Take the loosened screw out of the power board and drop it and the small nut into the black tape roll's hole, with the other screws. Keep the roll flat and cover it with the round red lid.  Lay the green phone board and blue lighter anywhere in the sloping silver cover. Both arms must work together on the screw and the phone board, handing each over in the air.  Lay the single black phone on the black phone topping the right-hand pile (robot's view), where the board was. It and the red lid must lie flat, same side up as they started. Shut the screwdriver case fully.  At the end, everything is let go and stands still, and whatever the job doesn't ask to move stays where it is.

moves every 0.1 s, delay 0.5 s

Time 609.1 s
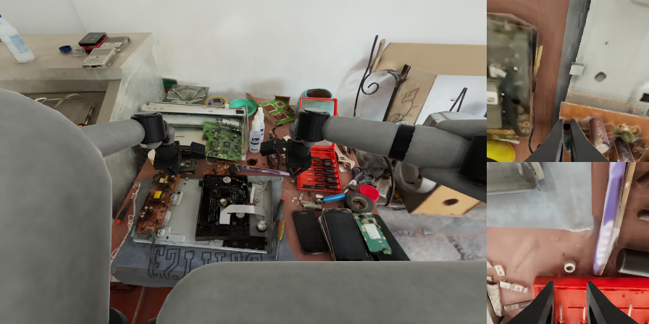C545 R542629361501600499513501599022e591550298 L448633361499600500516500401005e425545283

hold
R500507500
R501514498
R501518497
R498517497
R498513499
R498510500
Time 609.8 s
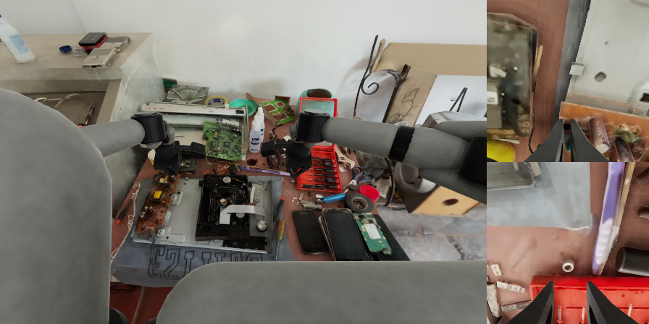C545 R543630361501600500513500599022e591551298 L448633361499600500516500401005e425545283

R499505500
hold
R499499500500500501495
R499499500500500501495
R498499500500499500492
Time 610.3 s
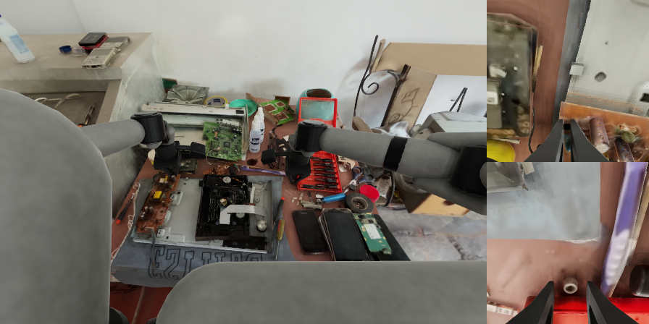C545 R544637360502600500514500599022e590555298 L448633361499600500516500401005e425545283

R498500499500499500493
R499500499500500500494
R500500500500500500495
R500500500500500500495
R500500499500500500495
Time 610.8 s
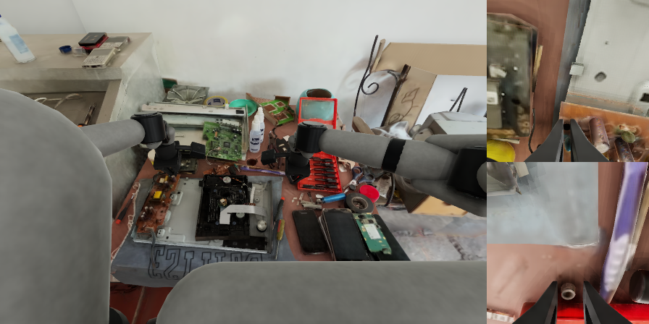C545 R543639361501600500514500599016e590556298 L448633361499600500516500401005e425545283

R500500499500500500495
R499500500500500500495
R499499500500500500506
hold
hold
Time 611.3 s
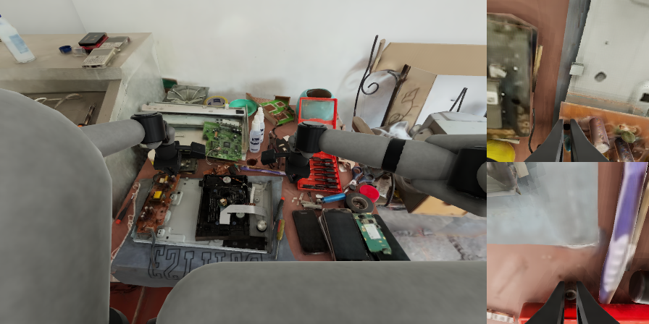C545 R543639361501600500514500599008e590556298 L448633361499600500516500401005e425545283

hold
R500499500500500500514
R500500500500500500506
hold
hold
hold
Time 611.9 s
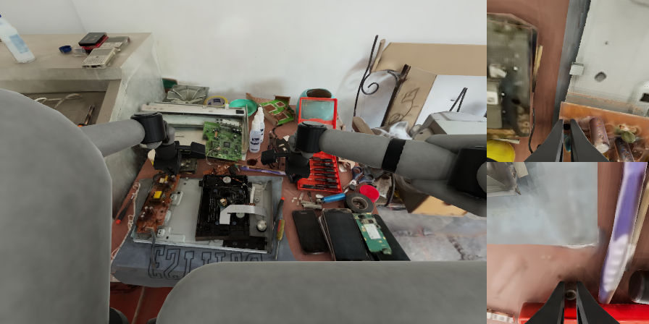C545 R543639361501600500514500599008e590556298 L448633361499600500516500401005e425545283

hold
hold
R500501499
R500503499
R500503499
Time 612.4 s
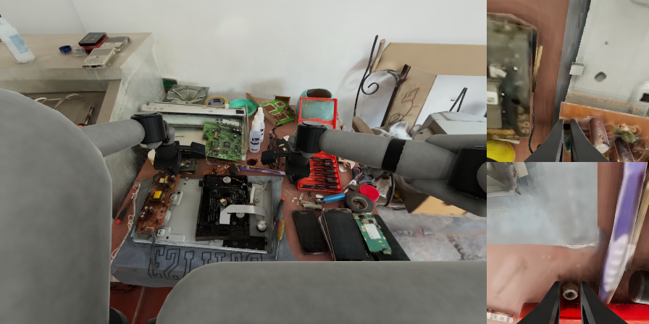C545 R543639361501600500514500599014e590556298 L448633361499600500516500401005e425545283

R500502499
R500502499500500500495
R500502499500500500495
R500502499500500500495
R501502499500500500495
R501502500500500500495
R500502499500500500495
R500502499500500500506
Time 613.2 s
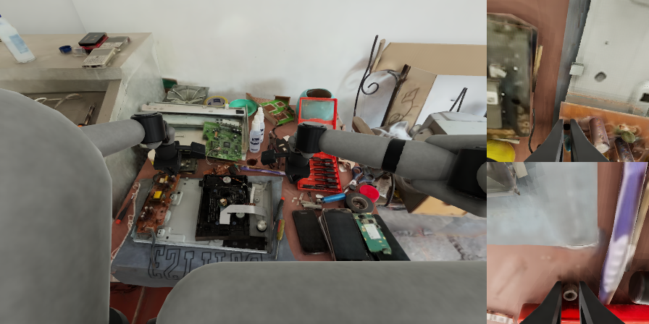C545 R543639361501600500514500599010e590556298 L448633361499600500516500401005e425545283

hold
hold
R500502499
R500502499
hold
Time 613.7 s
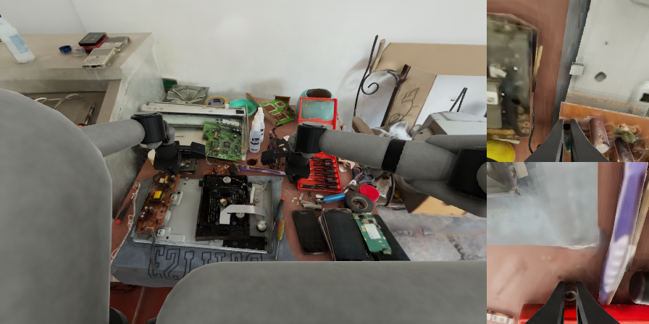C545 R543639361501600500514500599008e590556297 L448633361499600500516500401005e425545283

hold
R501502499
R501502499
hold
R500493500 L501499500500486500500
R500485499 L502498500500471500500
R500470499 L503498502501464500500
R503459499 L505498502501463500500
R522465489500497500500 L505499502501463500500
R543476477499494500500 L506500502501463500500
R560492467498494499500 L505503500500479500500
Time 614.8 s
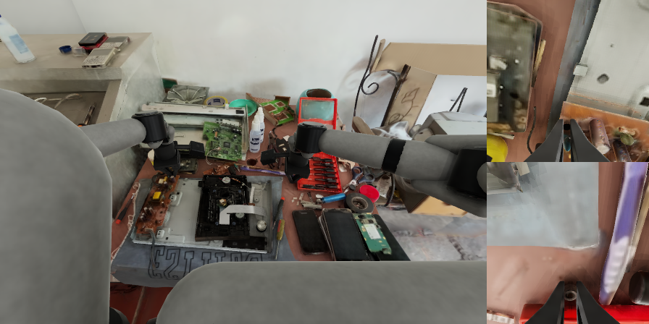C545 R543638361501600501513499599008e591555297 L447633360499600499530499404005e426546284

R565499465499494498500 L505507495498495499500
R562500465499493499500 L502505495
R561502463498493499500 L500502498
R557505466498495499500 L501503498
R550507469499495500500 L501502498
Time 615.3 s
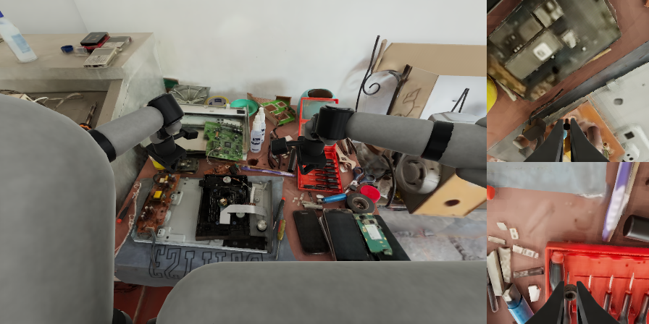C545 R552623355499600501507499600008e601544291 L448630362499600502581502441005e431556288

R528514480 L500502498e500493502
R510520489 L500502498e500492502
R499520496 L497502499
R500517497 L497501500
R501509499 L498501499
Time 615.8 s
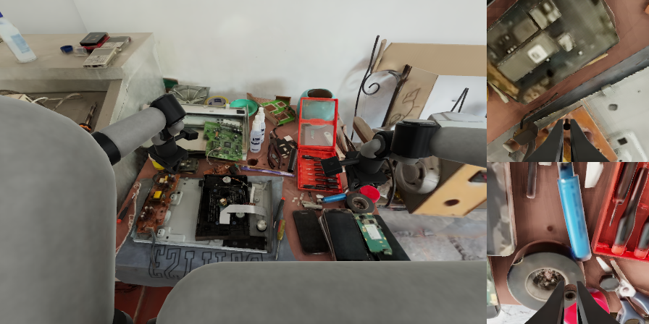C545 R582624341501600502494498600008e617532272 L449631362499600501582501443005e432557289

R501504499 L498501499
R502501500 L498501499
R502501500 L498501499
R502501500 L498501499
R502501500 L498501499
